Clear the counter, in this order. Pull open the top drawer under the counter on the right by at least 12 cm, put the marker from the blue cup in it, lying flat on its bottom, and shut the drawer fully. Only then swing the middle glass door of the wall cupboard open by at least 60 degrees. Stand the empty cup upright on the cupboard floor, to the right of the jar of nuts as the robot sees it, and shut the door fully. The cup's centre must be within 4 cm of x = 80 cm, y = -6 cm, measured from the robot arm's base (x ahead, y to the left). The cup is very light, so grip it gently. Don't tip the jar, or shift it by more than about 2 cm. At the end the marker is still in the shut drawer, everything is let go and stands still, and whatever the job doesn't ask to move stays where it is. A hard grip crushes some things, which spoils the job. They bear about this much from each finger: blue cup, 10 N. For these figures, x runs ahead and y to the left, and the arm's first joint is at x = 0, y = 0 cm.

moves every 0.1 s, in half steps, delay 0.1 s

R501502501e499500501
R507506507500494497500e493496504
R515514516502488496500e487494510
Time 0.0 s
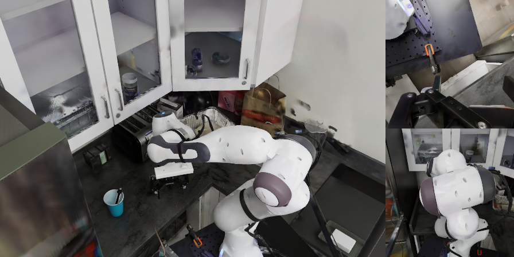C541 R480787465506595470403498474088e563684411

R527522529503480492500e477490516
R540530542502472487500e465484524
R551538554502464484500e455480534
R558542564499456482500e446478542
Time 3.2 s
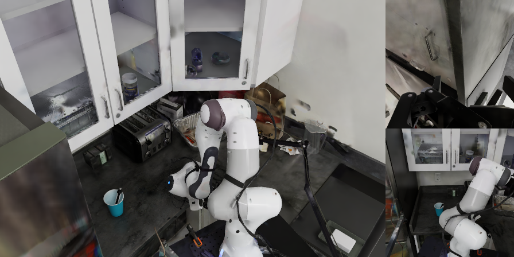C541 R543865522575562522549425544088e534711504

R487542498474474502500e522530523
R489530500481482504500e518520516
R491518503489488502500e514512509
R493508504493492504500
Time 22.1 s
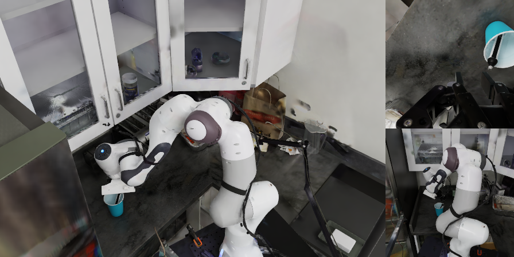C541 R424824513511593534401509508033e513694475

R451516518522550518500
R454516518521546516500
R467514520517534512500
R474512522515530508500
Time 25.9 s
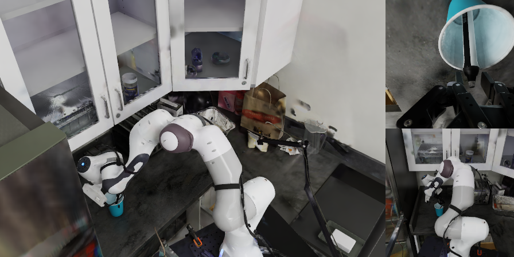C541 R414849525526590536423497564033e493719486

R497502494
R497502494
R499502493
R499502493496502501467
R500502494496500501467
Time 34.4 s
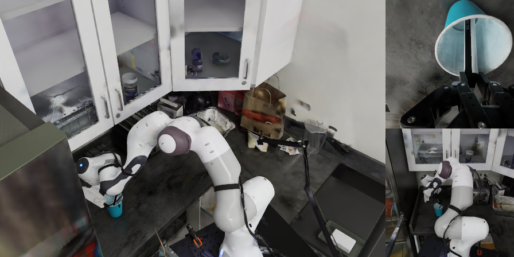C541 R411850524523591535417500556022e492719485

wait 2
R503482503
R504462504
R505432509503490503490
R505406511504480507490
R505384511507472510490
R510372513508466512490
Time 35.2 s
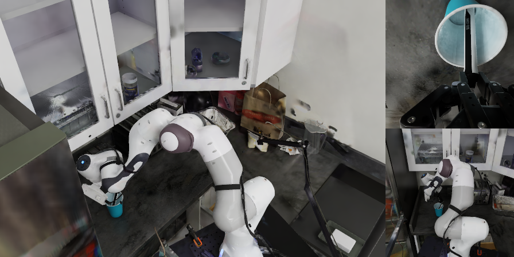C541 R411840526517591539413495549023e496712483

R512366513510466510490
R515364513510466510490
R515362513510470507490
R515360513508472506490
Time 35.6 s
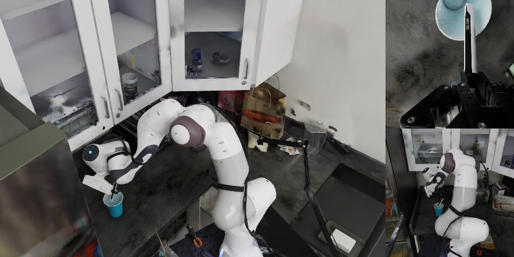C541 R412822529506590544408489536022e506700478

R512376510507478504490
R508392506504482504490
R504426499503488503490
R500454494499492501490
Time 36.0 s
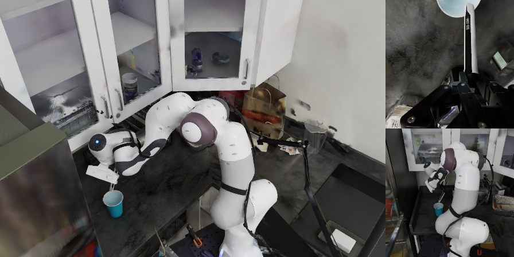C541 R414810531501588547405485529022e512694474

R495474491
R492482491
R489484494
R487482495
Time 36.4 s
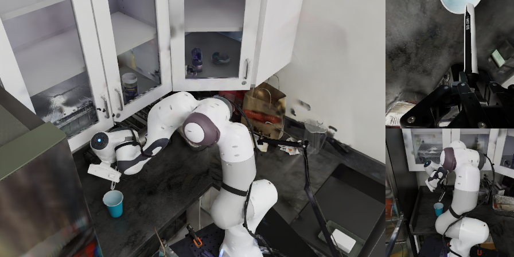C541 R415809530500588547405486527022e514692472

R487482498
R490484501
R491490503
R494496503
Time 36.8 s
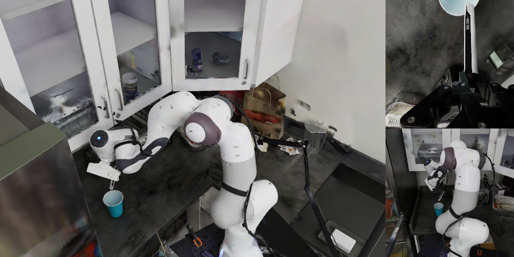C541 R414806529499589546405485527022e514691471

R497500503
hold
R499504501
R499504501
R499504501
R499504501
R499504501
R499504501
hold
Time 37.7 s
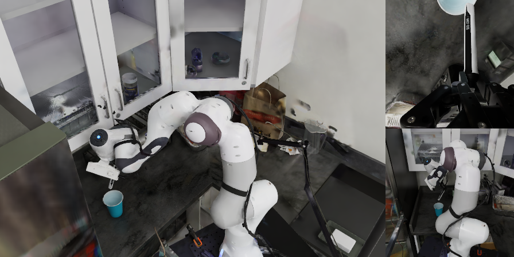C541 R414806530499589546405485527022e514691471

hold
hold
hold
hold
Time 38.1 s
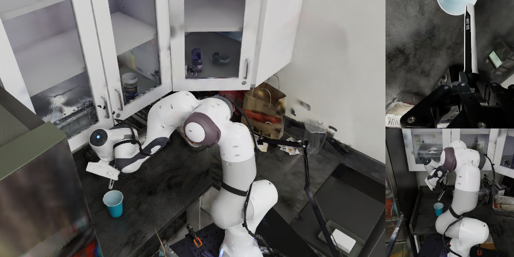C541 R414807530500589546405486526022e514692472

hold
R501500499e500498497
R506502500501498499490e501498499
R513506505499494496490e503500500
R520512509499492493490e506500503
R529518514496488490490e508500506
R539524518495486489490e511500509
R549528520492484486490e515498510
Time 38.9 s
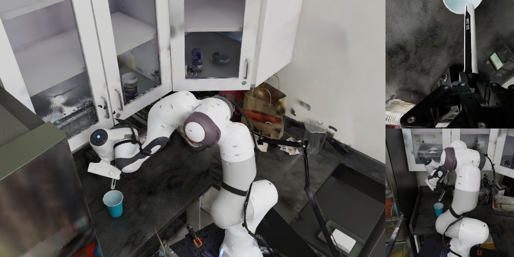C541 R417809532502589545403491521022e515692473

R556532521491480484490e517498512
R562534519489478483490e519498512
R567538519488474481490e522498512
R570540516486472483490e524498513
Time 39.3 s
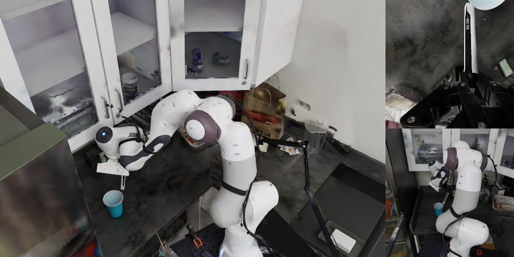C541 R425813536507591541401503510022e517692476

R573542516485468481490e526498514
R575544515482466481490e528498515
R579544514481464482490e531498515
R582546511479462484490e532498517
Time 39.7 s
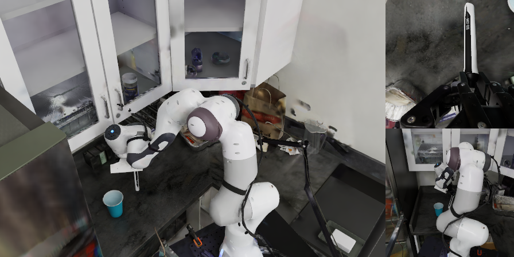C541 R436819540512592536401515495022e519693478

R585546508478460485490e535496517
R588546505476458484490e536496515
R590546503475456485490e536496515
R591546500475454488490e538498514
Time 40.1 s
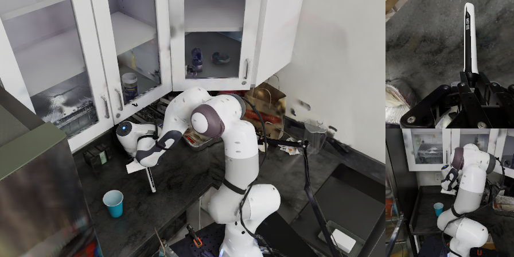C541 R451826543517595527408525470022e524693482

R591546497473454489490e539496512
R592546493472454491490e542498513
R592544490473452492490e542498513
R591542486473452495490e542498510
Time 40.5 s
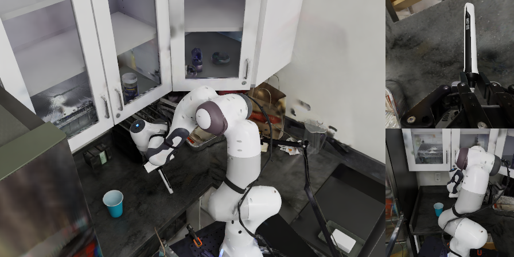C541 R464832544519596519418526448022e529694484

R591540483472452496490e544496508
R588540480473452498490e544496506
R586538477473452501490e544496506
R583536474473452503490e545496504
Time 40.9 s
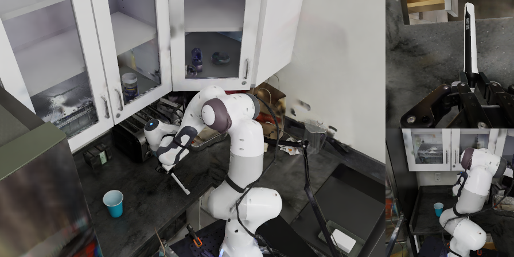C541 R480840543521598508438519424022e536694487

R580534471473452506490e547496503
R577532468474452508490e545496501
R573530467477454511490e545496499
R569528465478456512490e544496497
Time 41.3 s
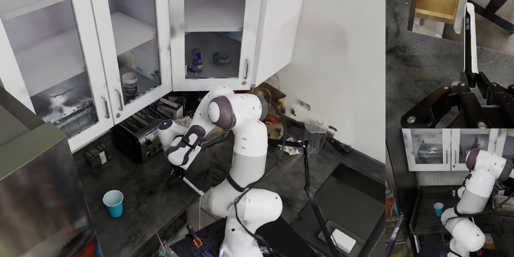C541 R493845539519598498459506409022e542695489

R565526464480456514490e543496496
R561522462480458514490e541496494
R556520461481458515490e540496493
R552518462483460516490e540496493
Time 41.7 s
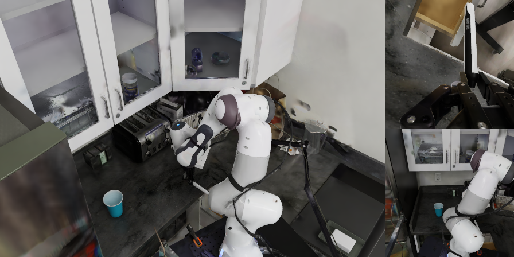C541 R502849535517598490478494403022e547695489

R548518463485462517490e538496491
R545516463487466518490e536496491
R539514463490468518490e534496490
R535512464490470518490e531496490
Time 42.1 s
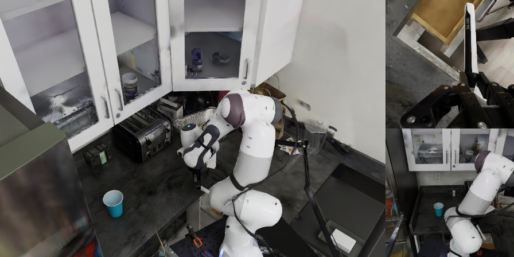C541 R510852530513598484498484401022e552696489

R529510467492472518490e530494488
R526508470492474518490e527494488
R522508471495476518490e524494488
R519506474497480517490e522494488
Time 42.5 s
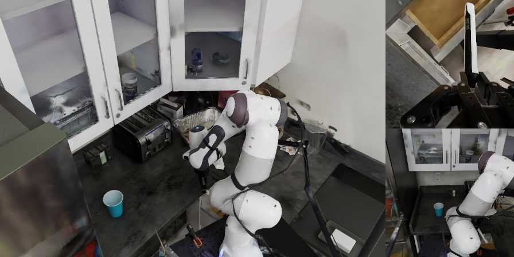C541 R516854526509597479515478404022e557696489

R513504476498482516490e519494488
R511502479498486513490e516494488
R506502483500488511490e513494490
R503500486501492510490e510494490
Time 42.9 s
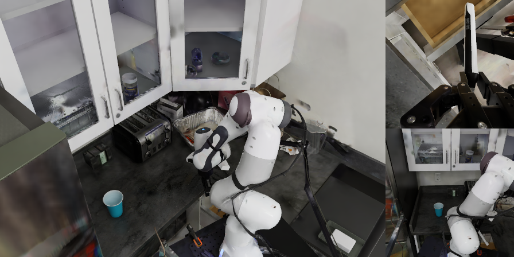C541 R519855523507597476525475406022e559696489

R500500492503496509490e507494490
R497498494504500507490e505494490
R496498496504502507490
R494496497505502506490
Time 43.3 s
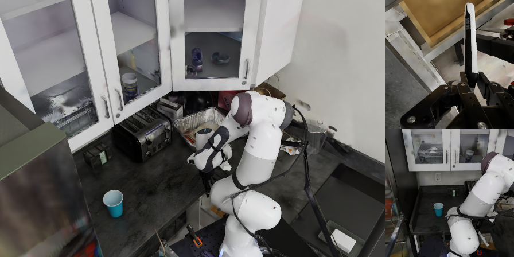C541 R519855523507597476527475407022e560696488

R494496497505502506490
R494496497504502504490
R499496496
R503496497
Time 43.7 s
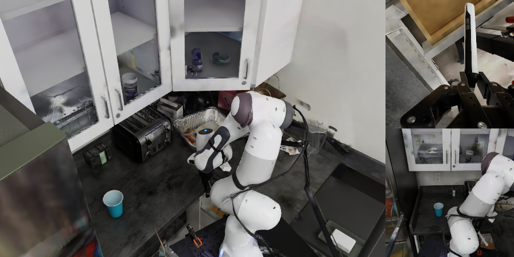C541 R518855522504597477527477406022e561696488

R503496500
R504494502
R504494502
R504494502
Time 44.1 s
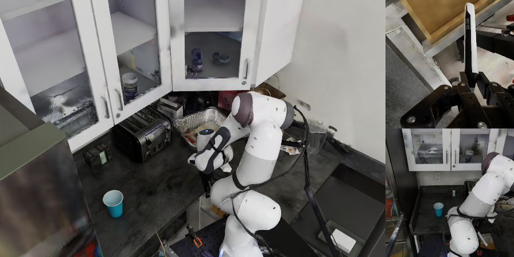C541 R518855522504597477526477406022e561696488

R503496500
hold
hold
hold
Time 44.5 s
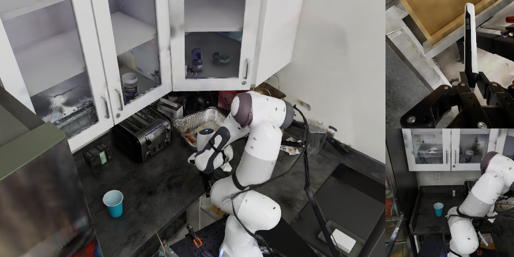C541 R519854522504597478527478406022e560695487

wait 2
R508524500499498501490
R518544502500496503490
R530572502500494503490
R534594504500492506490
R528598504498492504490
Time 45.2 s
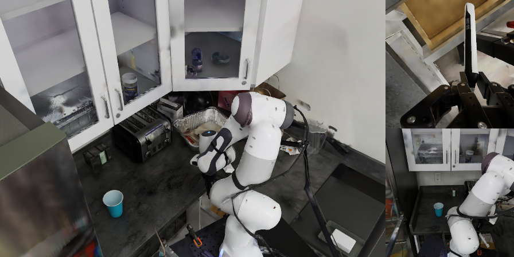C541 R524861522504598478529478407022e562699491

R528604509500490503490
R532608514501490499490
R525592515503492497490
R531592515505490490490
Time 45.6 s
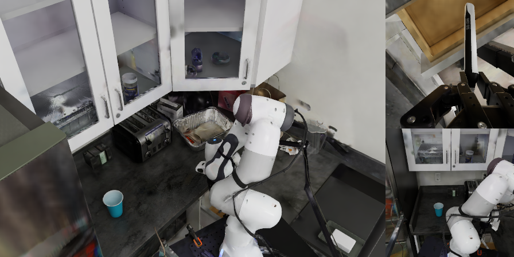C541 R530872523505598479534479408022e562707499

R536594515509488486490
R543594517512486481490
R546596517513486479490
R549594517513486476490
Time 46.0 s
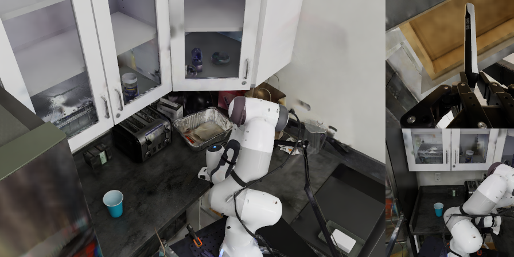C541 R535880525512598485538481409022e559713504

R550592518513484476490
R552592517515484475490
R553592516516484476490
R556594513516484476490
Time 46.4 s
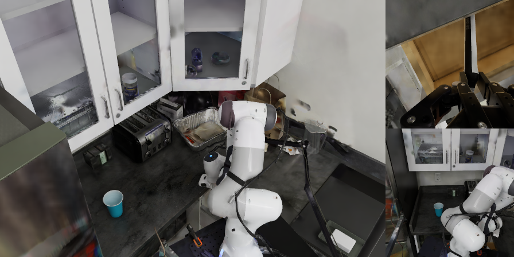C541 R543891528526596495544484411022e549721511

R559594513515484478490
R562594513513484476490
R566594515515484475490
R567594516516484474490
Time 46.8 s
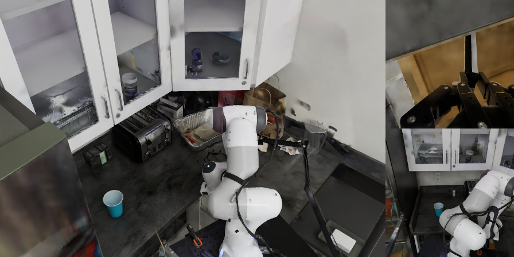C541 R549899530534594502548485414022e544729514

R567594516516484474490
R563590515515484475490
R559584513516484476490
R545566507512488483490
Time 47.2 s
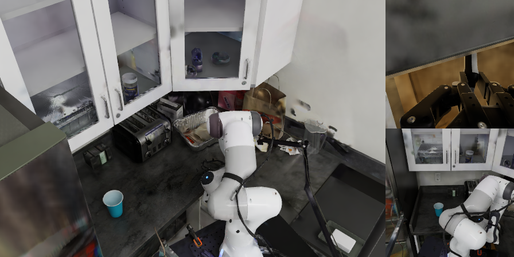C541 R556908532544589511552485416022e542738517

R531548504509492489490
R524534502506494492514
R521524502504494493513
R521522499503494494513
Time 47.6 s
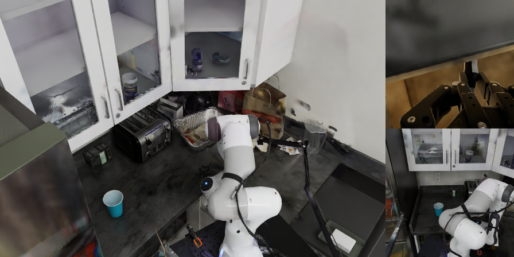C541 R558911533546588514553485417033e540743518

R520522495503496494506
R517522492504496496500
R510518493
R503512497
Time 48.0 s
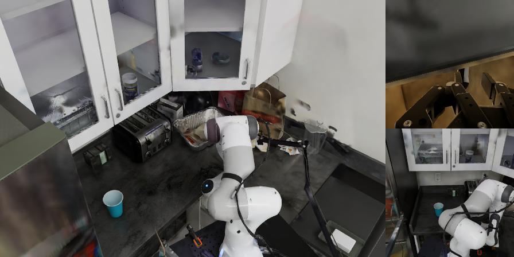C541 R560913533547587516554485417036e539744519

hold
R498498504
R500494503
R501494499
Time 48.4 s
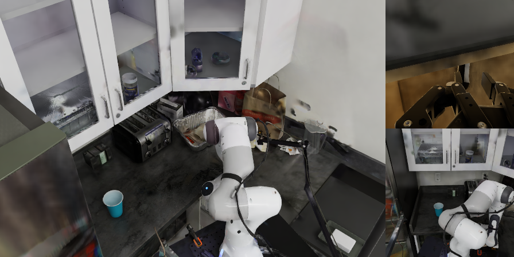C541 R560915533547586517555486417036e539746519

R489478494494502505500
R476464489490502510500
R464444485485502517500
R457428477480502519500
R453416473478504521500
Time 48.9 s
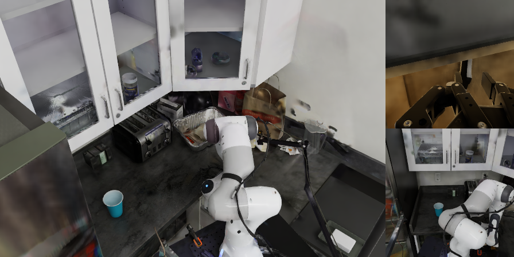C541 R555911533543589514556486418036e539742518

R453410470478504521500
R451406469478504518493
R449404466481504515493
R442398464484504509485
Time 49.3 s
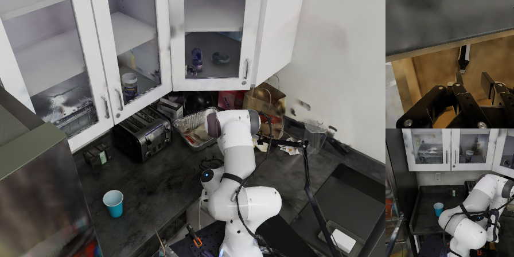C541 R549901530536593505556483419028e540731515

R435394463487504504490
R430390461489504500480
R435388463492504494488
R449400466493502493484
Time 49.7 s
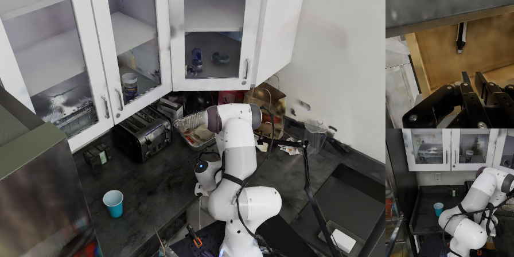C541 R538889527535594500553481418007e539720510

R461412471493500493494
R481436477495500494495
R495456483
R503472489
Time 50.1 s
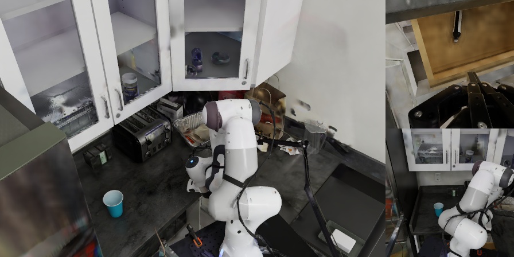C541 R532881524537593500553478418000e537712505

R505480490
R502482493
R502484496
R500486500
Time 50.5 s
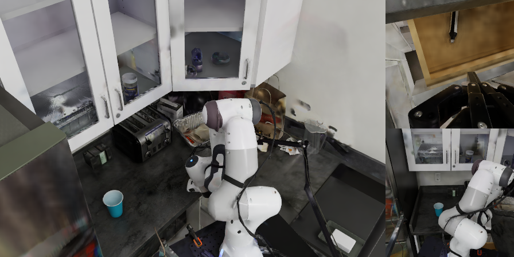C541 R533879523538592498552477418000e537711504

R500490500
hold
hold
hold
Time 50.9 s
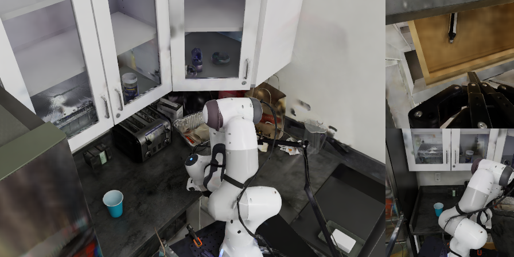C541 R533878523538592498552477418000e537709503

R500504500
R499504501
R497504500
R497504500
R499504501
R500504500
R500504500
R482508484496498504500
R464512468490498507500
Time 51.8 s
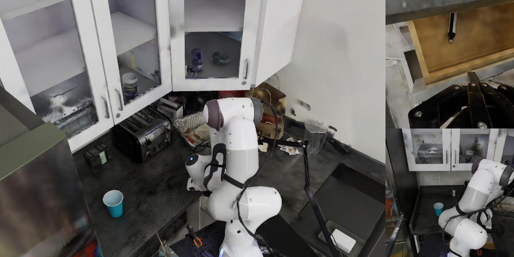C541 R532878522537593497553476418000e537710503

R445522450484496509500
R434530439481496512500
R435534437481494512500
R452558458490488507500
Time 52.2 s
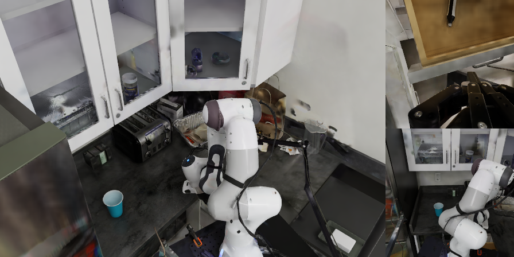C541 R523881514534594491556472422000e536713505

R468580478499484501500
R480586497504482499500
R491598517510482496500
R501606530516480493500
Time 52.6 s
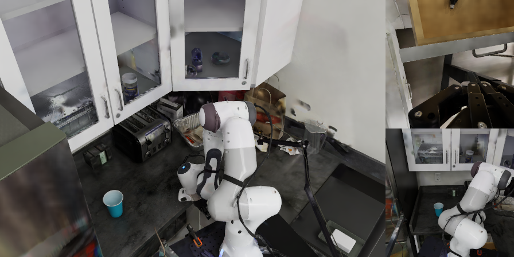C541 R521890512536593494562471427000e531721509

R503586530516484496500
R509562533511490498500
R514538536508494500500
R519522540506496503500
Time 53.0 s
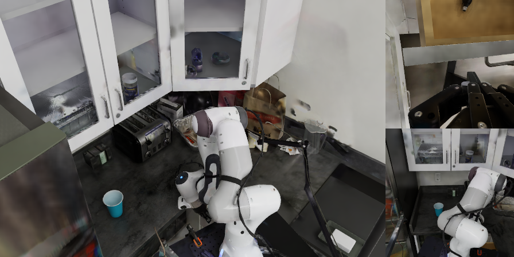C541 R522898514539592499565472429000e527727511

R523514539506498503500
R523512539507492504500
R524510540508486506500
R535510560514480506500
